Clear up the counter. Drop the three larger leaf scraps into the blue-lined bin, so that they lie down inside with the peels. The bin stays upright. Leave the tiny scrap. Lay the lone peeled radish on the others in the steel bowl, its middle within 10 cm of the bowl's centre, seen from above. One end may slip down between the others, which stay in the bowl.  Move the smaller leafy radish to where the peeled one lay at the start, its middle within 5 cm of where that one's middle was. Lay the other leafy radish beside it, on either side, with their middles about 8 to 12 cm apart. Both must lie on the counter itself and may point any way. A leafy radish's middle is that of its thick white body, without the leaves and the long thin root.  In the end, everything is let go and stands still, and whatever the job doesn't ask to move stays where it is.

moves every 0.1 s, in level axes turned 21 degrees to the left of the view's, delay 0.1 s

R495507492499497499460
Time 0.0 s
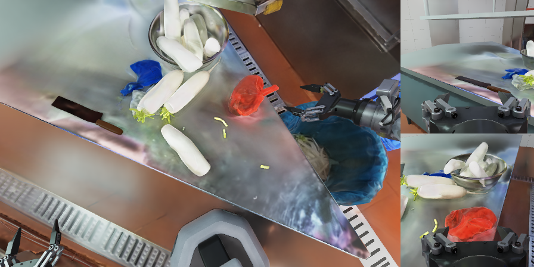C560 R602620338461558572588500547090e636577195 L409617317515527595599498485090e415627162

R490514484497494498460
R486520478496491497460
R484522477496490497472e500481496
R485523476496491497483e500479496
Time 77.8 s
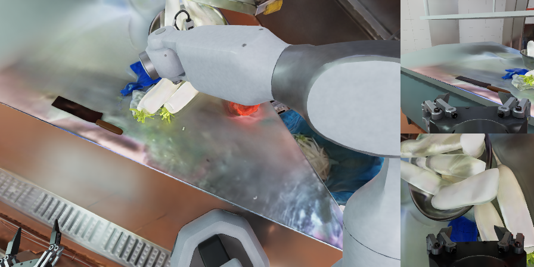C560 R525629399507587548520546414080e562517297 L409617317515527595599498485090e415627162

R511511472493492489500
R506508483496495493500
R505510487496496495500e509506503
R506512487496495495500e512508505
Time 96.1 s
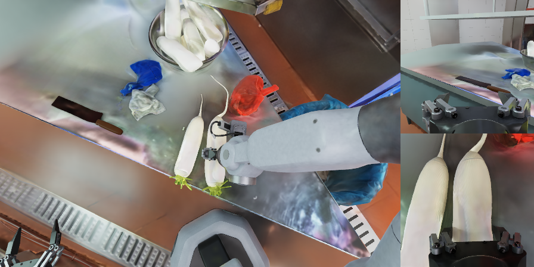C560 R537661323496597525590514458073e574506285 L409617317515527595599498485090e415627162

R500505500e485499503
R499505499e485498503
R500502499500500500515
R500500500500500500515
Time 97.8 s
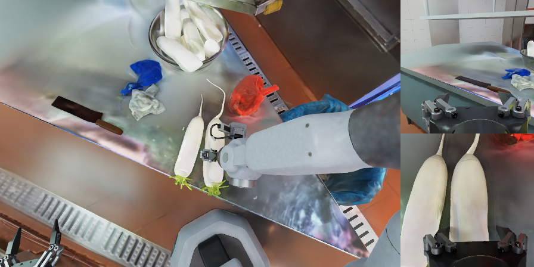C560 R537659322497597526590513459086e572503281 L409617317515527595599498485090e415627162

R499458486
R507455486
R515456485
R526461486e518478439
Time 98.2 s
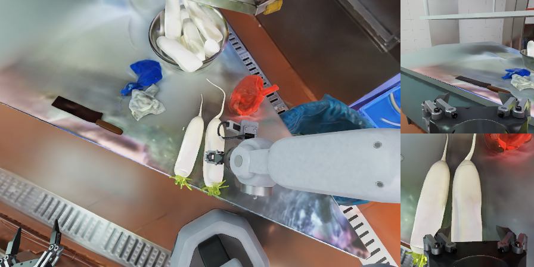C560 R540641315497597525590513459086e578493263 L409617317515527595599498485090e415627162

R531464487e515482437
R530470489
R525475491
R513487496
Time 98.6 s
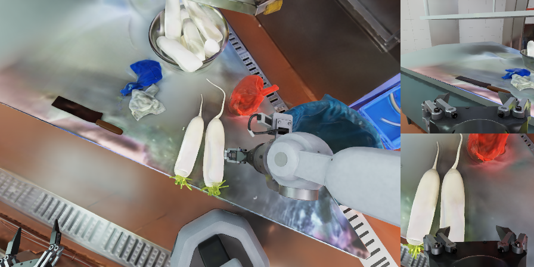C560 R552629310497597526590514459086e583487243 L409617317515527595599498485090e415627162

R504496500e497498492
Re494498499
hold
hold
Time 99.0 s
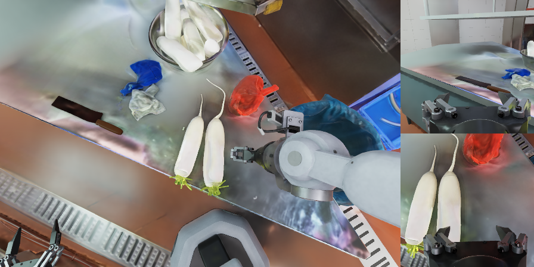C560 R553628310497596526590514459086e584487238 L409617317515527595599498485090e415627162

hold
hold
hold
hold
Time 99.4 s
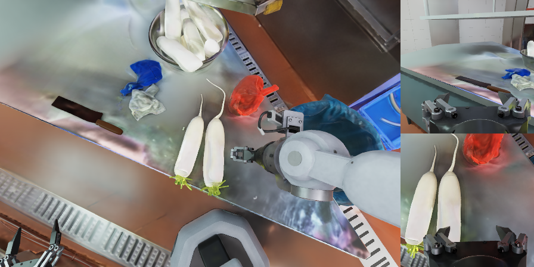C560 R553628310497596526590514459086e584487238 L409617317515527595599498485090e415627162

hold
hold
hold
hold
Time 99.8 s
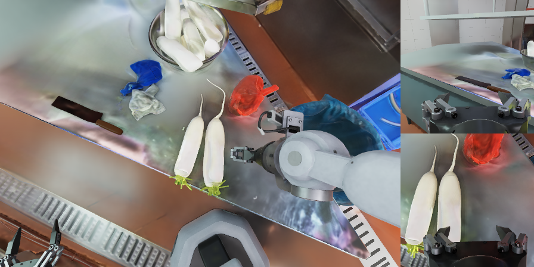C560 R553628310497596526590514459086e584487238 L409617317515527595599498485090e415627162

hold
hold
hold
hold
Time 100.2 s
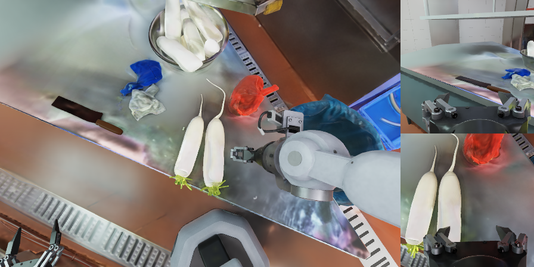C560 R553628310497596526590514459086e584487238 L409617317515527595599498485090e415627162

done
